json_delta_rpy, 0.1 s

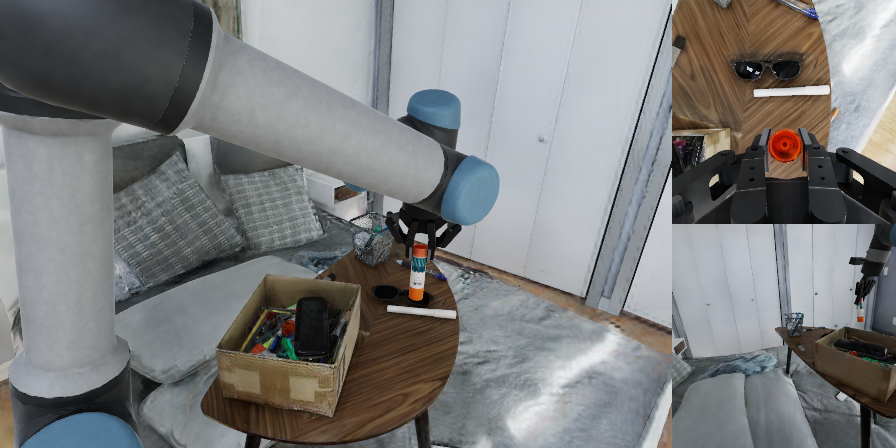R 597 -58 196, 24 11 -97, 39 -92 -1, 24. Camera -69 -334 597, 74 51 -44, 57 -82 -1

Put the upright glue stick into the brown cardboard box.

{"arm": {"position": {"x": -14.6, "y": 20.1, "z": 7.2}, "rotation": {"roll": -2.2, "pitch": 4.4, "yaw": 0.2}, "grip": 0.00}}
